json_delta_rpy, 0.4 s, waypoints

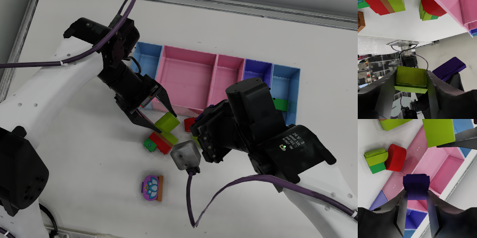R 347 -22 164, 18 57 -80, 64 55 54, 31. L 334 80 144, -28 -60 -75, 80 -57 16, 47. Camera 187 21 746, 25 4 -97, 17 -99 0

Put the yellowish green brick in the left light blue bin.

{"right": {"position": {"x": 61.1, "y": -79.4, "z": -14.4}, "rotation": {"roll": -10.8, "pitch": 28.4, "yaw": -32.7}, "grip": 0.00}, "left": {"position": {"x": 54.9, "y": 30.9, "z": -5.6}, "rotation": {"roll": 5.6, "pitch": -34.6, "yaw": -37.8}, "grip": 0.00}}
